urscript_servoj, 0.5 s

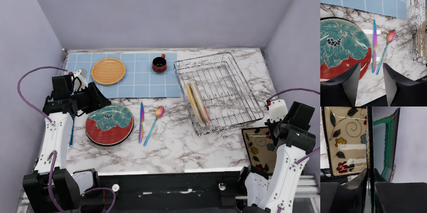R joints -29 42 51 -62 1 -42, 145 -413 182, 50 -30 -81, 10 -91 40, 9. L joints 8 67 56 -37 31 -18, 296 257 194, 65 -41 -64, 3 -83 56, 39. Camera -166 43 953, 50 -1 -86, -1 -100 1
servoj([-0.5084, 0.7390, 0.8909, -1.0884, 0.0248, -0.7312]) # right
rq_move(227) # right
servoj([0.1380, 1.1621, 0.9721, -0.6389, 0.5438, -0.3055]) # left
rq_move(138) # left

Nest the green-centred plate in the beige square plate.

servoj([-0.5056, 0.7390, 0.8909, -1.0889, 0.0248, -0.7311]) # right
rq_move(255) # right
servoj([0.1368, 1.1576, 0.9959, -0.6574, 0.5730, -0.2896]) # left
rq_move(135) # left
